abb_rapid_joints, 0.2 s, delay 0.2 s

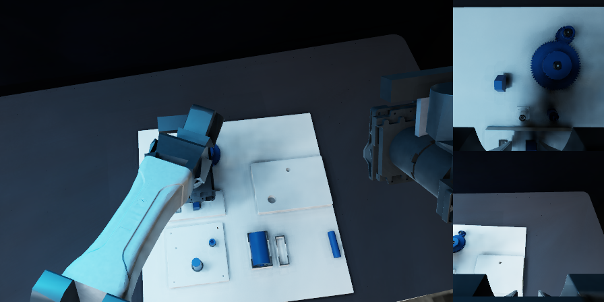R joints -5 74 74 -44 0 -1, 337 -280 234, 72 -6 -69, -7 -100 1, 26. L joints -33 133 110 -54 -9 -25, 398 6 30, 28 0 -96, -12 -99 -4, 34. Camera 152 -4 769, 41 -10 -91, -23 -97 0
T_ROB_R: MoveAbsJ [-5.0,74.1,74.0,-43.6,0.1,-1.3], vmax, fine, tool0;
T_ROB_R: g_MoveTo 26.5;
T_ROB_L: MoveAbsJ [-32.9,132.5,109.9,-53.8,-9.0,-24.6], vmax, fine, tool0;
T_ROB_L: g_MoveTo 34.2;

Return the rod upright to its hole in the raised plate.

T_ROB_R: MoveAbsJ [-8.9,73.2,71.4,-43.3,-1.0,-0.9], vmax, fine, tool0;
T_ROB_R: g_MoveTo 26.2;
T_ROB_L: MoveAbsJ [-33.7,127.8,116.0,-60.8,-7.9,-22.5], vmax, fine, tool0;
T_ROB_L: g_MoveTo 33.7;
